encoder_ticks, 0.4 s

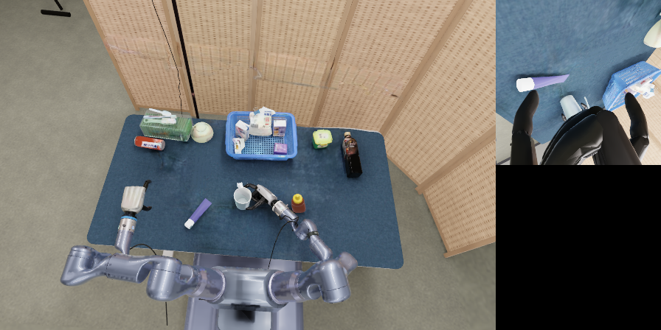R joints 20 -125 59 -65 -16 -12 -81, 398 27 56, -27 96 0, 96 27 0, 89, tips -37 79 129, -49 151 135, -46 76 90, -56 72 72, -63 75 51. L joints -7 -66 -4 -94 82 82 4, 348 431 176, 41 -54 -73, 89 4 46, 96, tips 30 74 132, 43 155 135, 39 78 82, 46 79 64, 56 80 46. Camera -110 17 1359, 47 1 -88, 4 -100 2
2281,621,2722,1306,1862,1915,1128,89,-37,79,129,-49,151,135,-46,76,90,-56,72,72,-63,75,51,1963,1299,2005,984,2978,2982,2097,96,30,74,132,43,155,135,39,78,82,46,79,64,56,80,46

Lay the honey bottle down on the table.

2220,642,2707,1194,1861,1996,1130,96,-37,79,129,-49,151,135,-46,76,90,-56,72,72,-63,75,51,1963,1299,2005,984,2978,2982,2097,95,30,74,132,43,155,135,39,78,82,46,79,64,56,80,46
